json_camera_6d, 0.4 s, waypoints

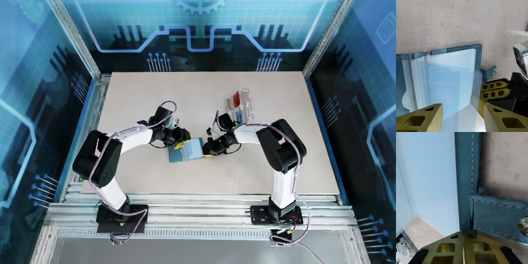R 28 102 1026, -67 47 57, 72 22 66, 0. L -55 44 1002, 63 26 73, 74 -48 -47, 36. Camera 953, -1 -50 -87
{"right": {"position": [0.028, 0.102, 1.026], "rotation": [-0.182, -0.853, 0.489, 0.719, 0.224, 0.658], "gripper": 0.000}, "left": {"position": [-0.055, 0.044, 1.002], "rotation": [-0.226, -0.838, 0.496, 0.742, -0.478, -0.470], "gripper": 0.036}}

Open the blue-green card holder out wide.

{"right": {"position": [0.030, 0.106, 1.028], "rotation": [-0.190, -0.844, 0.501, 0.732, 0.218, 0.645], "gripper": 0.000}, "left": {"position": [-0.056, 0.048, 1.001], "rotation": [-0.228, -0.836, 0.499, 0.741, -0.482, -0.468], "gripper": 0.036}}
